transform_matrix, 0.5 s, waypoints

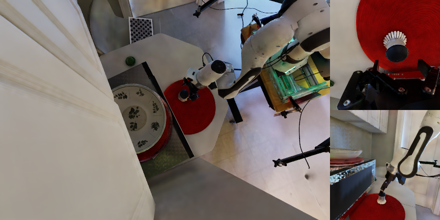R 622 -33 107, 36 -2 -93, 3 100 -1, 86. Camera 842 193 1249, -5 -14 -99, -94 35 0
matrix: -0.931 0.032 0.363 0.622 0.025 0.999 -0.021 -0.033 -0.363 -0.011 -0.932 0.107; gripper: 0.086

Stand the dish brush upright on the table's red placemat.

matrix: -0.940 0.030 0.339 0.549 0.028 1.000 -0.011 -0.059 -0.339 -0.001 -0.941 0.234; gripper: 0.085
